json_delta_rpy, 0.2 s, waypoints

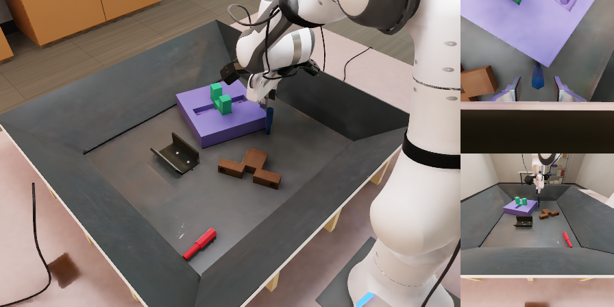R 528 -208 127, 0 0 -100, 22 -98 0, 44. Camera -19 480 803, 50 -49 -72, -70 -72 0

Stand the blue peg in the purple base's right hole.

{"arm": {"position": {"x": -4.9, "y": -1.7, "z": -3.0}, "rotation": {"roll": 0.0, "pitch": -0.1, "yaw": 0.9}, "grip": 0.57}}
